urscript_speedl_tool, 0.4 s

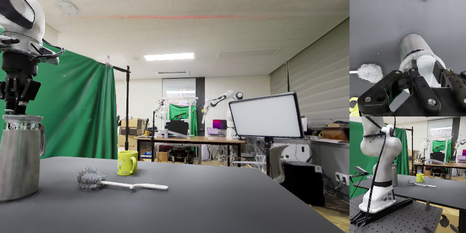R -471 -45 430, 0 100 0, -98 0 20, 32. Camera 206, 0 -8 100, 100 -1 0

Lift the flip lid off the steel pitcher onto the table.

speedl(in_tool([-0.008, -0.066, -0.092, 0.00, 0.00, 0.00]), a=5)
rq_move(255)
